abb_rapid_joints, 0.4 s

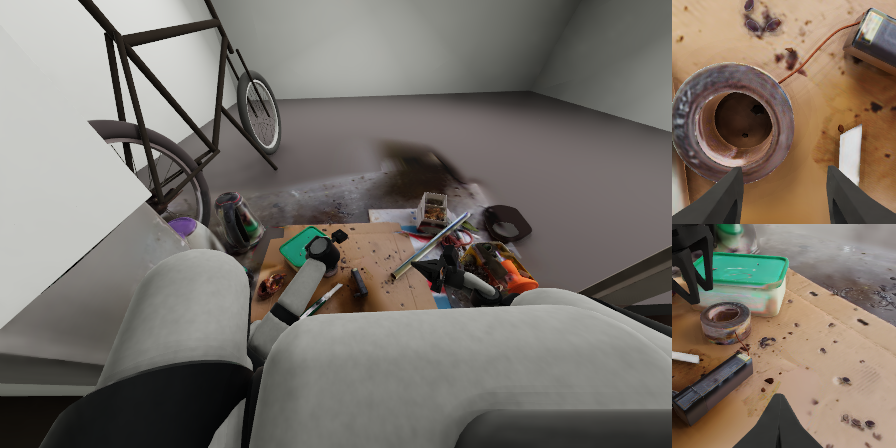R joints 38 80 3 -121 42 -27 -29, 388 -191 166, 58 79 -21, 81 -59 0, 0. L joints 9 20 -30 -125 -64 75 -75, 446 88 98, 21 -23 -95, -74 -67 0, 40. Torso joints 112. Base. Camera 62 58 696, 70 0 -71, -3 -100 -3
T_ROB_R: MoveAbsJ [38.4,79.6,2.6,-121.4,42.4,-27.4,-29.1], vmax, fine, tool0;
T_ROB_R: g_MoveTo 0.0;
T_ROB_L: MoveAbsJ [8.9,20.1,-30.3,-124.8,-64.3,75.4,-75.3], vmax, fine, tool0;
T_ROB_L: g_MoveTo 40.0;
Set_torso [112.5];
Set_base [0.0,0.0,0.0];

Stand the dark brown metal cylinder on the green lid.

T_ROB_L: MoveAbsJ [10.8,15.0,-27.4,-119.3,-63.7,72.0,-70.2], vmax, fine, tool0;
T_ROB_L: g_MoveTo 40.9;
